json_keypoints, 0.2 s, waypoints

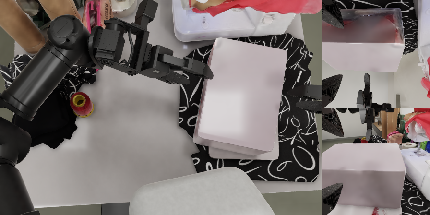R 364 -261 200, 14 85 -51, -8 -51 -86, 92. L 399 -50 200, -14 -85 -52, -8 -51 86, 92. Camera 156 42 1074, 19 1 -98, 4 -100 0
{"right": {"points": [346.9, -362.4, 261.5, 368.5, -232.3, 248.3, 359.2, -289.2, 151.8]}, "left": {"points": [415.5, 51.7, 262.3, 394.2, -78.3, 248.5, 403.5, -21.0, 152.2]}}

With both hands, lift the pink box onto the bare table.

{"right": {"points": [350.3, -342.7, 234.3, 372.0, -212.7, 220.9, 362.2, -269.6, 124.4]}, "left": {"points": [411.0, 29.4, 233.3, 389.5, -100.7, 220.5, 398.9, -44.2, 123.8]}}
